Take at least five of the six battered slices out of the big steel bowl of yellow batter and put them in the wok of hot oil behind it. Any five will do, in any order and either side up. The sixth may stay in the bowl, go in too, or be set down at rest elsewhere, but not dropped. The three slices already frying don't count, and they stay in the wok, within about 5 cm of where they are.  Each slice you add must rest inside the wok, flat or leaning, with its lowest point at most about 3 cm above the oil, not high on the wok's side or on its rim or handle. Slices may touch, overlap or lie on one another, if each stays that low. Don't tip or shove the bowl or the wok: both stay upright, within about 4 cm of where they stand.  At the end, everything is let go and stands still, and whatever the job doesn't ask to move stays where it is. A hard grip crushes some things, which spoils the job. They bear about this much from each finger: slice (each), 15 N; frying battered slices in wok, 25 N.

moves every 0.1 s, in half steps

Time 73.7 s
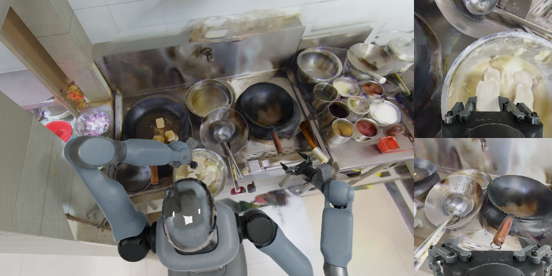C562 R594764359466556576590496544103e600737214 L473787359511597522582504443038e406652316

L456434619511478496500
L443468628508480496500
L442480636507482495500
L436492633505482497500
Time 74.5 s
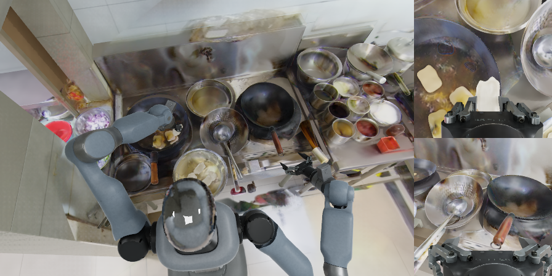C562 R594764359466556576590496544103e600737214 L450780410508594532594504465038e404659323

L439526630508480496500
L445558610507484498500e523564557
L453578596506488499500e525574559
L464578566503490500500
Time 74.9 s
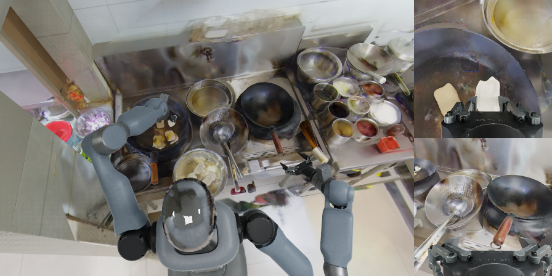C562 R594764359466556576590496544103e600737214 L440793430506593536597504475038e407672333

L474566548503490500500
L487546528
L496534515
L498526509
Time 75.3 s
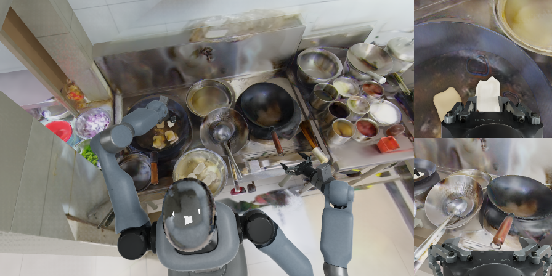C562 R594764359466556576590496544103e600737214 L438802435505593537598504478038e408680338

L499526504e491524508
L500516503501500498520e487518503
L500506503500500497520
L499496504501500498514
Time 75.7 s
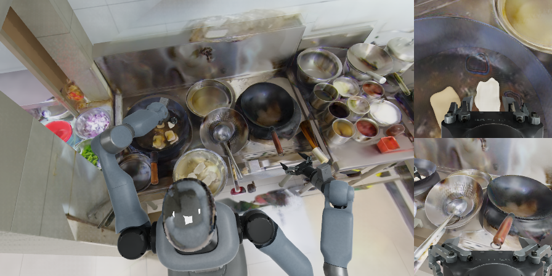C562 R594764359466556576590496544103e600737214 L438806435505593538597503478055e407683339

hold
hold
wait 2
L505476491500502500500
L509452482
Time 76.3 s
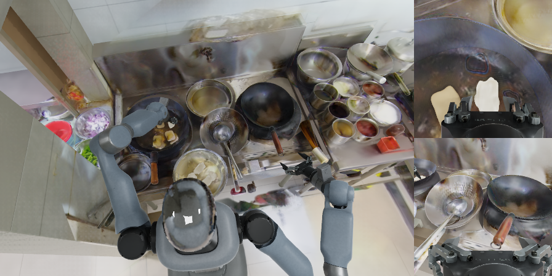C562 R594764359466556576590496544103e600737214 L438803434505592538597503478056e406681337

L522418464499506502500
L531400445497510500500
L547402422497512500512
L555418400496512502512
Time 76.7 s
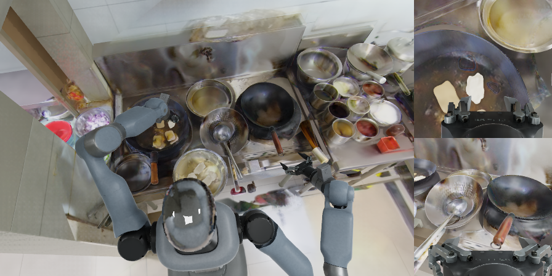C562 R594764359466556576590496544103e600737214 L445784422507593536596504472063e404666328

L568456375495518503508
L570482369495520503500e511436448
L570504359492518501500e517446457
L568508362493518502500
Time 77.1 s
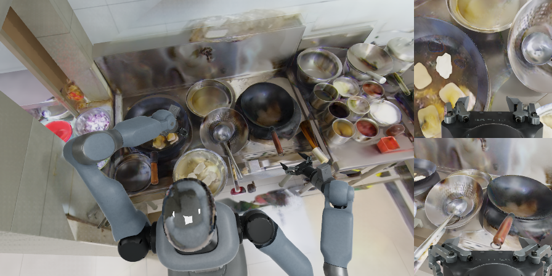C562 R594764359466556576590496544103e600737214 L457779400510594533592504462068e405654319

L568512362495518503500
L571510362495518503500
L568518362492522504500
L565526365492524504500e510494498
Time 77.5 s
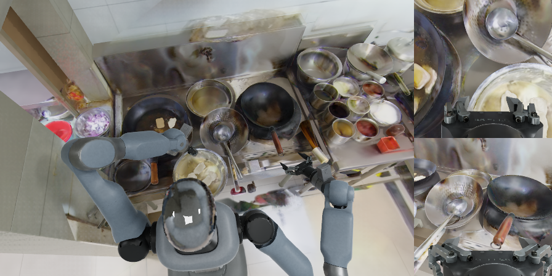C562 R594764359466556576590496544103e600737214 L471781374512595528587504450068e409647313

L551560395496514502500e509524533
L538592421
L516592449
L504570475e490564556
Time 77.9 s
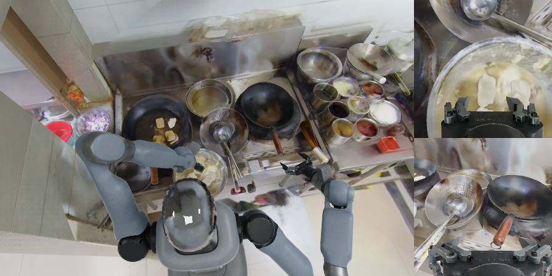C562 R594764359466556576590496544103e600737214 L479796358513596526583504445068e413654322

L498536496e477548535
L504514495
hold
hold
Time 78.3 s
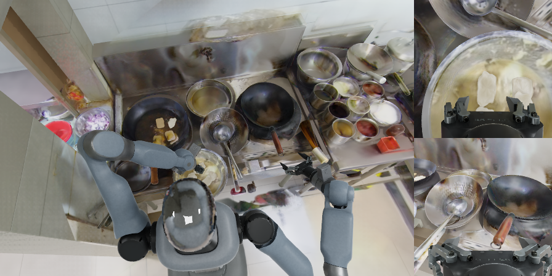C562 R594764359466556576590496544103e600737214 L479799357513596526583504445068e410660326

hold
L504522508500502500495
L506544512500504500495
L506560512499504502492e489570545
L509564515499504502492e481582549
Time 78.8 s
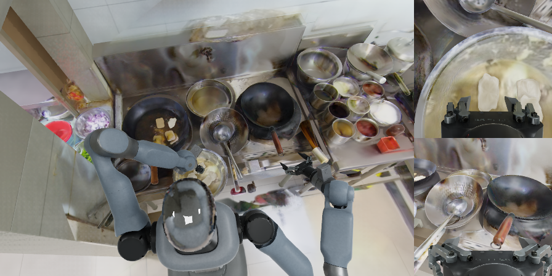C562 R594764359466556576590496544103e600737214 L480806360513596526582505442062e410666331

L511550509497500497492
L507534508
L504526508500500500492e482546516
L503524503499502502492e475552516
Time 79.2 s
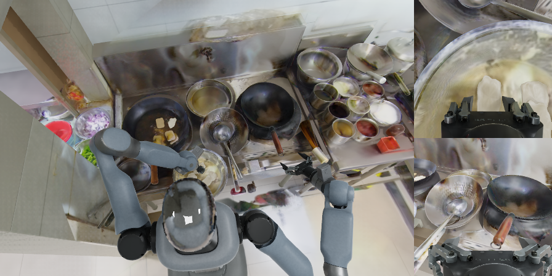C562 R594764359466556576590496544103e600737214 L481815362513596525581504442051e408678337

L504514498498500499492
L504504501500500500492
L500500500500500500492
L500500500500500500492
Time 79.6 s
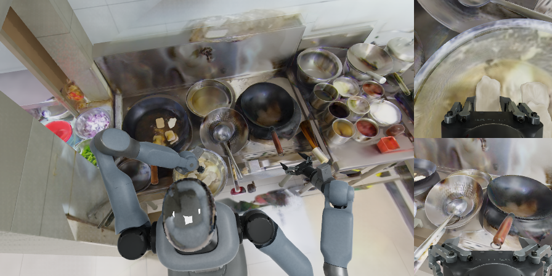C562 R594764359466556576590496544103e600737214 L482816362513596525581504442043e406681337

L498502499500500500492
L498502499500500500492
L498502499500500500492
L498502499500500500495
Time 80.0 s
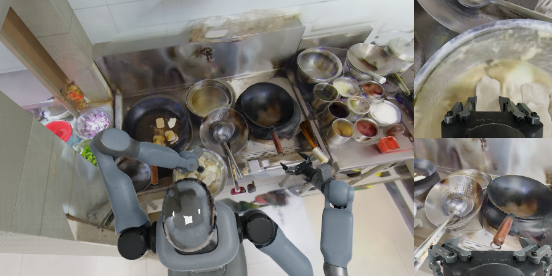C562 R594764359466556576590496544103e600737214 L482816362514596525581504442039e406680337

L498480499500500500495
L498458499500500500506
L501424498499502502500
L501406496497504503500e476446460
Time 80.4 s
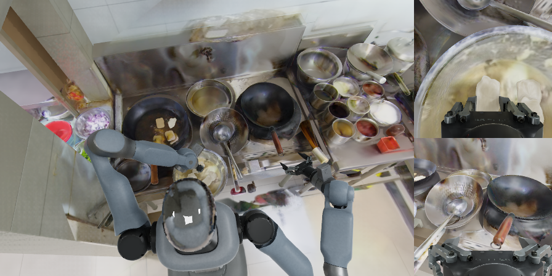C562 R594764359466556576590496544103e600737214 L481806360512597523581504441040e403674333

L491382511497508503500e471430443
L481370518495508503500
L457388560502508501500
L436420589506510499500e493432435
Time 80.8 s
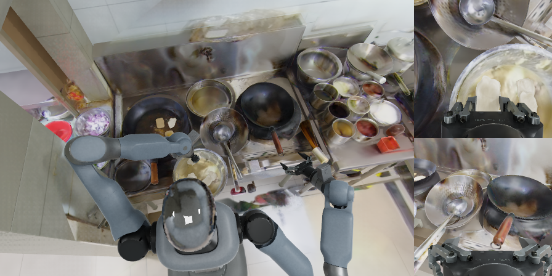C562 R594764359466556576590496544103e600737214 L474785366512597519576503435040e397663322

L415458606506504499500e526430449
L405476618509504502500
L404490615506504499500
L411492613504502498500e502504507
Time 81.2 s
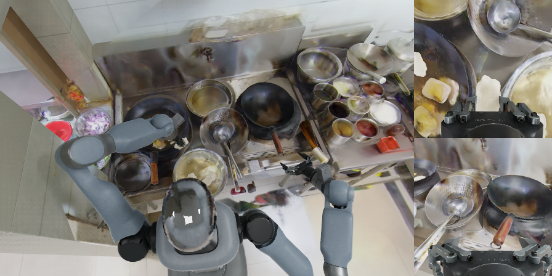C562 R594764359466556576590496544103e600737214 L456781388514597521572505431040e398657317

L410490615507502498500e514506514
L409490616507504498500
L406492617506504499500
L407492618507504498500e531522538
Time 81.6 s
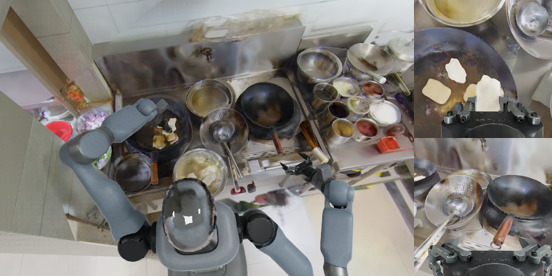C562 R594764359466556576590496544103e600737214 L438780409517596523569505428040e399661322

L407490618507504498500e542526544
L402486621509504502500
L406504620508504499500
L410522615508506499500
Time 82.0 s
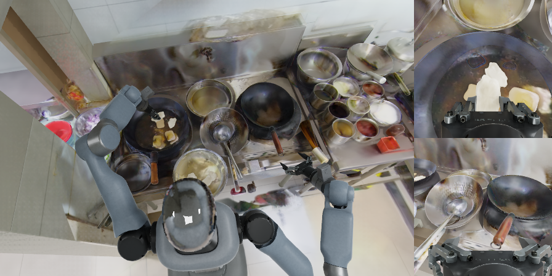C562 R594764359466556576590496544103e600737214 L422780429519595526566507425040e403670330

L421554601508506499500
L430572590508504499500
L450572562
L464560548504502501500
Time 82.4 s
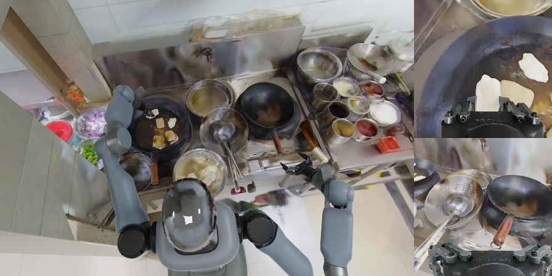C562 R594764359466556576590496544103e600737214 L408797446522594528563508423040e405696342

L482538532504502501500
L491530518
L500520510
L505522507
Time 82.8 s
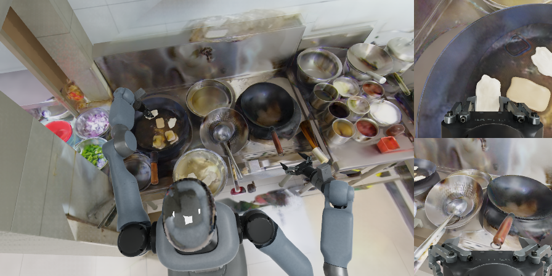C562 R594764359466556576590496544103e600737214 L405804448521594529563510423040e406706344

L505514504501502498518
L506502505503502500518
L505494507503500500513
L506494502
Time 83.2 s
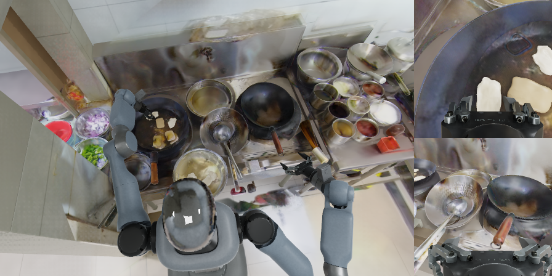C562 R594764359466556576590496544103e600737214 L406805449521593529562510422056e406707344

L503496503
L502496501
L500496503
hold
